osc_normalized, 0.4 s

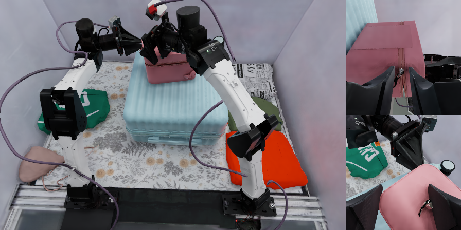R 439 91 403, 50 84 -23, 87 -49 11, 74. L 511 134 350, 30 -95 2, -3 1 100, 25. Camera -97 -3 847, 51 0 -86, 3 -100 1

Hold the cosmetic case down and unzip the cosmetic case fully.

[0.003, 0.002, 0.003, -0.004, -0.001, 0.007, 0.26, 0.001, 0.000, 0.004, 0.000, 0.000, 0.000, 0.46]
